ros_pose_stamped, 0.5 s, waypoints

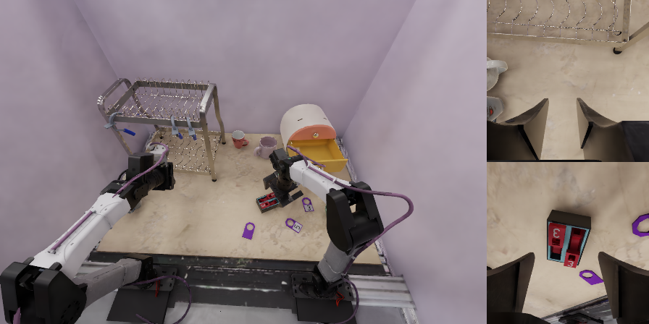R 318 -155 72, 19 -4 -98, -83 -54 -14, 88. L 318 277 167, 75 -1 -66, -1 -100 0, 38. Camera -91 -47 801, 63 4 -78, 4 -100 -1
right_pose: {position: {x: 0.3176, y: -0.1551, z: 0.0720}, orientation: {x: -0.872, y: 0.480, z: -0.094, w: 0.027}}
right_gripper: {position: 0.0881}
left_pose: {position: {x: 0.3181, y: 0.2774, z: 0.1669}, orientation: {x: 0.910, y: -0.007, z: 0.414, w: 0.001}}
left_gripper: {position: 0.0383}

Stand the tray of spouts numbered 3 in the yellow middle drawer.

right_pose: {position: {x: 0.3136, y: -0.1433, z: 0.0687}, orientation: {x: -0.849, y: 0.528, z: -0.003, w: -0.001}}
right_gripper: {position: 0.0876}
left_pose: {position: {x: 0.3180, y: 0.2773, z: 0.1669}, orientation: {x: 0.910, y: -0.007, z: 0.414, w: 0.001}}
left_gripper: {position: 0.0376}
